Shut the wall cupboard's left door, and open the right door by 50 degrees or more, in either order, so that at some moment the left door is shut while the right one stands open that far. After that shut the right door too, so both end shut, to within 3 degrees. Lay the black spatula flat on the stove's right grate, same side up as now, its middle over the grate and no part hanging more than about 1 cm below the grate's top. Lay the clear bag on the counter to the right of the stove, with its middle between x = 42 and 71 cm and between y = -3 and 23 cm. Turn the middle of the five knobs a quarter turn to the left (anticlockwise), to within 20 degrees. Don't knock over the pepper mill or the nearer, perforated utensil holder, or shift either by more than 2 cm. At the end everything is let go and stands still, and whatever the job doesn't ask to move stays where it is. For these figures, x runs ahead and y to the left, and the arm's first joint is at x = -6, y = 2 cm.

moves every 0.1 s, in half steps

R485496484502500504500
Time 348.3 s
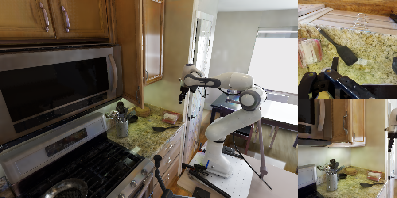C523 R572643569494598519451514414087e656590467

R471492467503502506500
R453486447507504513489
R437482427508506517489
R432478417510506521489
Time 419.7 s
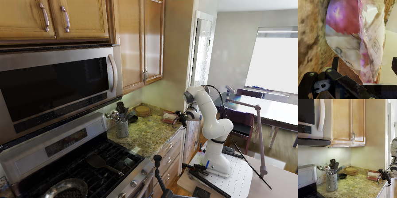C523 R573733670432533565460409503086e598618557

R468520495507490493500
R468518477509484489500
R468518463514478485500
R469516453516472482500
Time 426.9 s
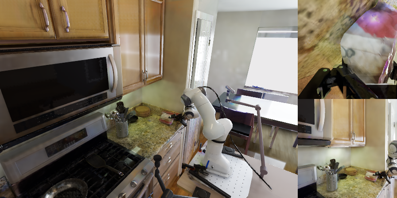C523 R559737662417540538445431453062e593623557

R500500498500500500460
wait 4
R496482496
R493462491
R484436480
R477416472500502500460
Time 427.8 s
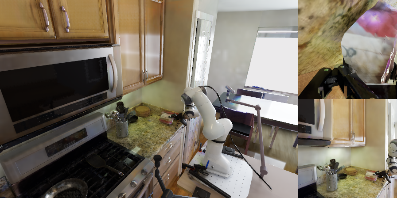C523 R559733660416540537445431452059e593620556

R473412467500502502460
R473416469500502502460
R482438480500502502460
R493462491
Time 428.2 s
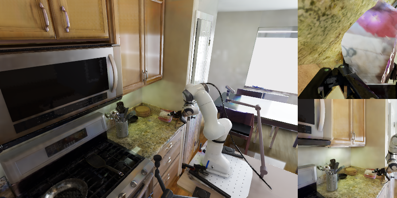C523 R555724655416540537446431452059e594612550

R500478502
R501488508
R501488512
R499486514
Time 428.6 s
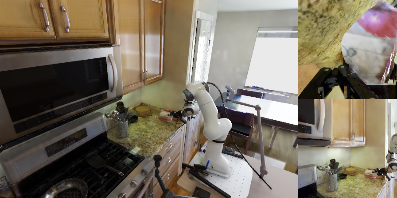C523 R555723654416541537446431453059e594611549

R499486514
R497486512
R495490510
R495494508
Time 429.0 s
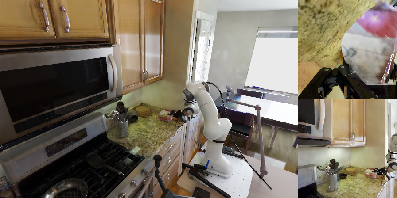C523 R555722655416540537446431453059e594610548

R497498506
R499500506
R502502504
R502502504
R502502504
R502502504
R500504504
R500504502
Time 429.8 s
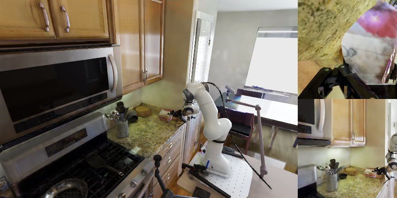C523 R555721655416540537446431453059e594610548

R500504502
R500504500
R500504500
R490506483500498500490
R477506466500494500490
R462506440500490500490
R450504419500486500490
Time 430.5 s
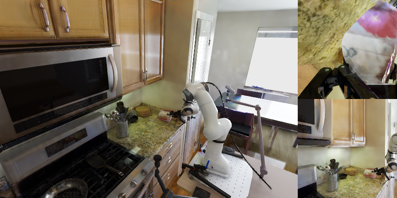C523 R552723653416540536447430453058e593610548

R447498406502484498490
R446490398504482500490
R448482394504482500490
R451480390504480500490
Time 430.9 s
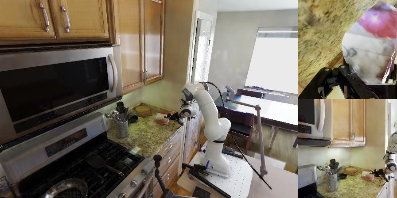C523 R543725641413541529450430449058e591608545

R468478414504484500490
R469480412504484498490
R467482408504482498490
R460484395504480498490
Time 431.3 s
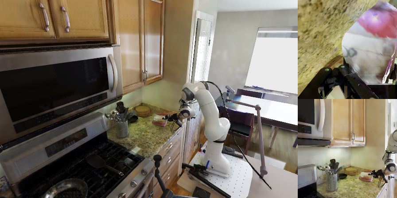C523 R537724632412540525453430446058e590605541

R469484412502482498490
R465484408502482498490
R463482406504480498490
R458484397504478498490
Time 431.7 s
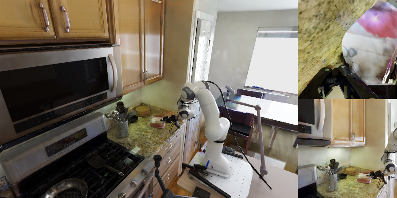C523 R530724622410540519457429444058e590603538

R471484413504482496490
R469484410504482496490
R467482406504480498490
R462480398504478498490
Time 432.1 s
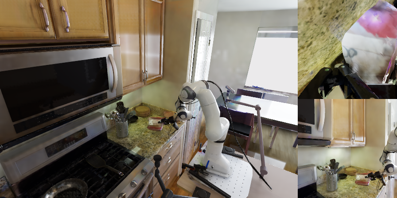C523 R524725612409540513461430441058e589601535

R472482415504482498490
R471482413504482498490
R469482408504480498490
R462482400504480498490
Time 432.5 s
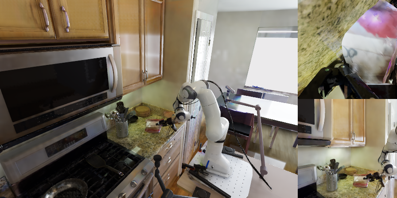C523 R518725602409540507464430439058e588600532

R472482415504482498490
R471486413504482498490
R469488410506482501490
R465492406506482501490
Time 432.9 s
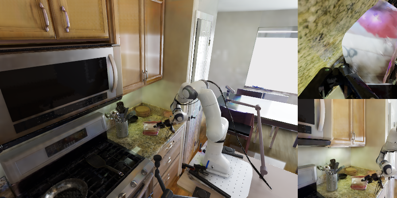C523 R511725592409541500468430436058e587599529

R463510406504484500490
R465526412504488500490
R471530427506492501490
R480542444506494501490
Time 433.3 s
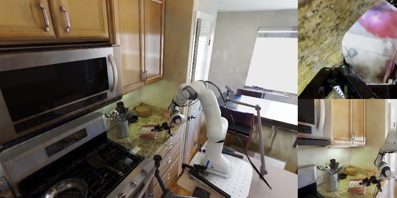C523 R505729580409541496472430435058e585599527

R484552456504496500490
R493552473
R496550481
R497532490504496500523
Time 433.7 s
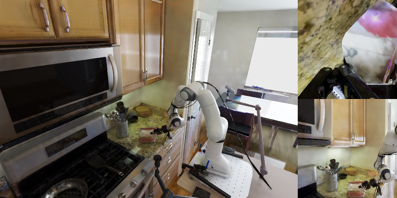C523 R504734577408540496472429435058e582601528

R499528492506494499523
R501526492506494499523
R501526492504494498518
R501524492504496498506
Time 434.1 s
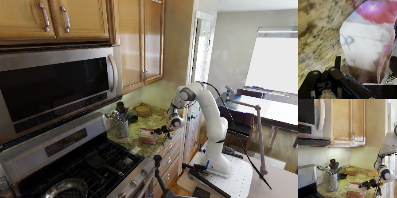C523 R504734577408540496472430434080e581602529

R501522492504496498500
R501520492
R501514494
R500506498
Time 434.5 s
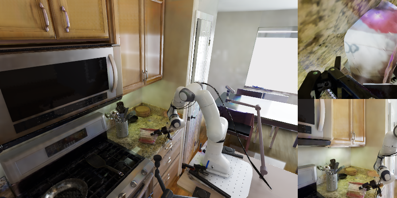C523 R504737575409541495472431433080e580603529

hold
R500494502
R500494502
R516488502
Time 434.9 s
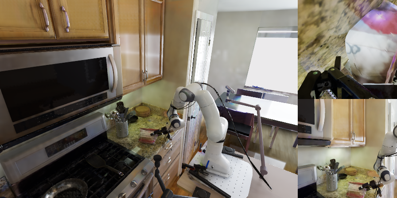C523 R504738576409541495472431433080e580604530

R530482501
R554472501
R577460498
R593442491
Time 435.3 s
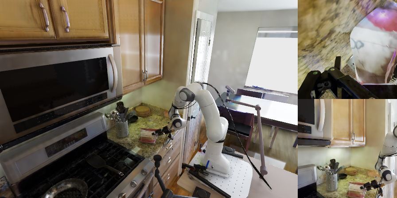C523 R509737578409541497472431433080e582603530

R600424488
R588400483
R573386477
R551392473
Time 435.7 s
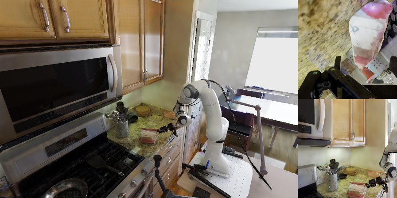C523 R520728580409540497472433431080e591596528

R539408470494498499500
R529440471494498497500
R523464472494498495500
R519482476494498495500
